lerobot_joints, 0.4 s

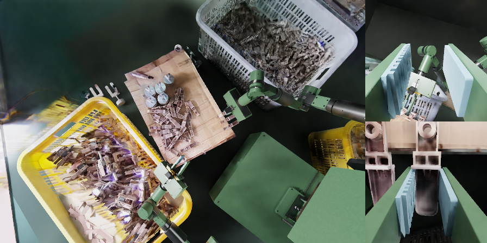R joints 124 -81 -112 -92 30 111 -38, 422 -197 334, 8 17 -98, 91 -41 0, 19. L joints -101 -84 98 -78 -124 84 72, 467 150 534, 1 -90 44, -92 16 35, 28. Camera 512 103 1309, 8 -11 -99, -80 -60 0
{"right_j1.pos": 123.8, "right_j2.pos": -80.6, "right_j3.pos": -111.9, "right_j4.pos": -91.6, "right_j5.pos": 30.1, "right_j6.pos": 110.7, "right_j7.pos": -37.8, "right_grip.pos": 23, "left_j1.pos": -101.4, "left_j2.pos": -83.8, "left_j3.pos": 97.7, "left_j4.pos": -77.6, "left_j5.pos": -124.4, "left_j6.pos": 84.3, "left_j7.pos": 71.9, "left_grip.pos": 33}

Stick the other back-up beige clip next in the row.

{"right_j1.pos": 123.7, "right_j2.pos": -80.1, "right_j3.pos": -112.2, "right_j4.pos": -91.5, "right_j5.pos": 30.6, "right_j6.pos": 109.7, "right_j7.pos": -37.7, "right_grip.pos": 0, "left_j1.pos": -101.4, "left_j2.pos": -83.8, "left_j3.pos": 97.7, "left_j4.pos": -77.6, "left_j5.pos": -124.4, "left_j6.pos": 84.3, "left_j7.pos": 71.9, "left_grip.pos": 32}
